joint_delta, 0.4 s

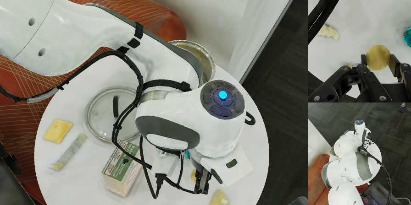R joints -30 54 -17 -82 18 135 1, 529 -495 55, 1 -1 -100, 81 59 0, 40. Camera 253 -644 875, 34 39 -86, 75 -66 0

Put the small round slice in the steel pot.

R574428479425488532560460
